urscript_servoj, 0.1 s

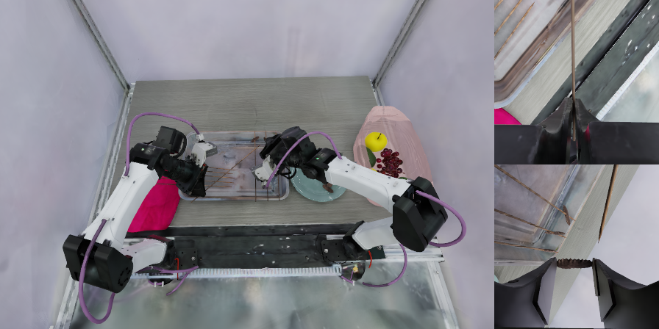R joints 39 80 52 -12 -7 -94, 325 -56 159, 51 57 -64, 45 45 77, 42. L joints -18 69 63 -67 32 21, 171 167 172, 6 -58 -81, -70 -60 38, 2. Camera -154 37 941, 47 -1 -88, -5 -100 -1
servoj([0.6840, 1.3915, 0.9049, -0.2086, -0.1168, -1.6331]) # right
rq_move(131) # right
servoj([-0.3150, 1.2033, 1.0913, -1.1773, 0.5613, 0.3624]) # left
rq_move(250) # left

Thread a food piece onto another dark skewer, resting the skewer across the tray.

servoj([0.7493, 1.4818, 1.0728, -0.3173, -0.0144, -1.5481]) # right
rq_move(136) # right
rq_move(255) # left
